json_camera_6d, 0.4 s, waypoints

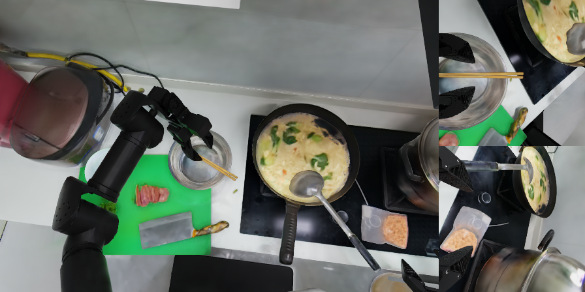R 527 286 781, -22 -53 82, 97 -24 10, 92. L -47 21 939, 40 57 71, -61 75 -26, 42. Camera 1021, 0 -34 -94
{"right": {"position": [0.527, 0.286, 0.781], "rotation": [-0.138, -0.814, -0.564, 0.966, -0.235, 0.103], "gripper": 0.092}, "left": {"position": [-0.047, 0.021, 0.939], "rotation": [0.683, 0.334, -0.650, -0.612, 0.747, -0.259], "gripper": 0.042}}

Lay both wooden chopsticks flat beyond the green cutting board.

{"right": {"position": [0.527, 0.286, 0.781], "rotation": [-0.138, -0.814, -0.564, 0.966, -0.235, 0.103], "gripper": 0.092}, "left": {"position": [-0.048, 0.029, 0.951], "rotation": [0.691, 0.337, -0.640, -0.612, 0.744, -0.270], "gripper": 0.042}}
